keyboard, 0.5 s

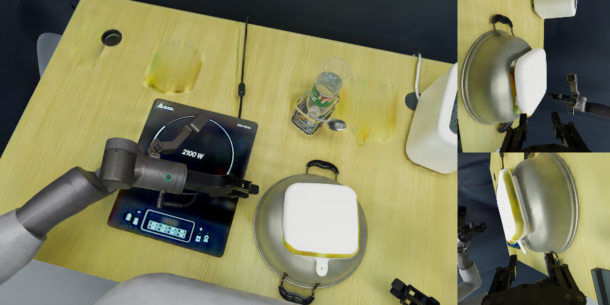R 335 755 -1, -67 38 64, 28 93 -26, 40. L 39 696 182, 90 43 -7, 43 -90 -3, 34. Camera 884, 0 93 36, 100 0 0

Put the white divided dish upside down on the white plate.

R> x1
